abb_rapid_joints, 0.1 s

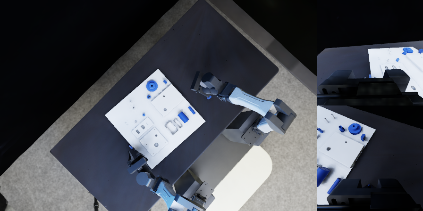R joints 5 96 54 -15 -8 -12, 364 -201 36, 52 19 -83, 34 -94 0, 9. L joints 12 103 32 52 24 7, 423 278 48, 93 -20 -30, -21 -98 1, 27. Camera 402 99 1428, 5 -6 -100, -75 -66 0
T_ROB_R: MoveAbsJ [5.1,96.1,54.3,-15.1,-8.5,-12.3], vmax, fine, tool0;
T_ROB_R: g_MoveTo 9.4;
T_ROB_L: MoveAbsJ [12.5,103.2,31.8,52.2,23.5,7.0], vmax, fine, tool0;
T_ROB_L: g_MoveTo 27.2;

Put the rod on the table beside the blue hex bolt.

T_ROB_R: MoveAbsJ [5.2,96.4,53.8,-14.2,-8.3,-12.2], vmax, fine, tool0;
T_ROB_R: g_MoveTo 2.9;
T_ROB_L: MoveAbsJ [11.2,108.2,33.0,55.3,21.8,6.5], vmax, fine, tool0;
T_ROB_L: g_MoveTo 28.0;
